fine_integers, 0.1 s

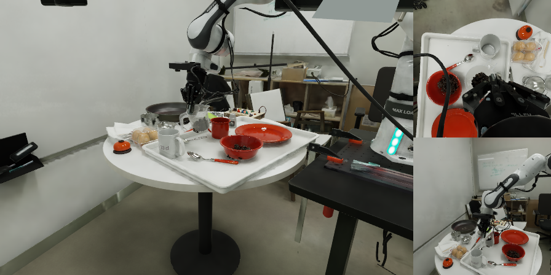R 671 162 158, -1 31 -95, 100 1 -1, 6. Camera -42 846 408, 63 -69 -35, -74 -67 0
67111,16166,15766,-20351,-20612,-3101,609

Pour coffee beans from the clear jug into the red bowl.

62975,13672,16039,-20956,-23125,-1036,0
